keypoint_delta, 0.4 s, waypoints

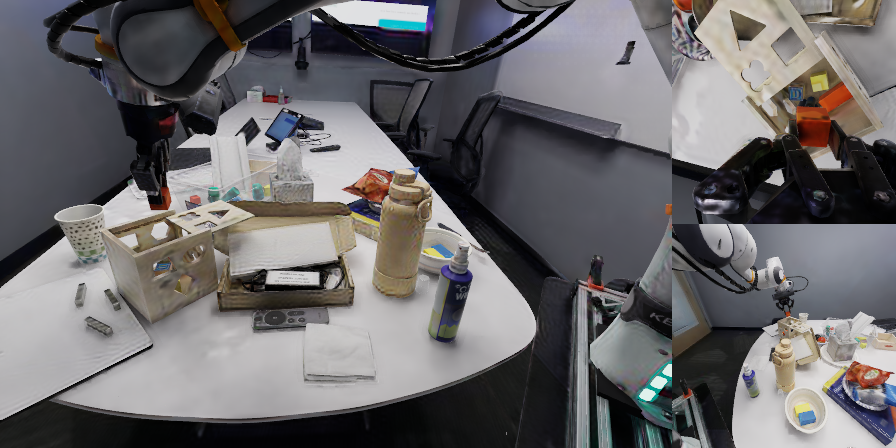R -300 222 541, -18 96 21, 17 24 -96, 30. Camera 443, 2 45 89, 100 -5 0

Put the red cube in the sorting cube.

R483520498509507475499493533
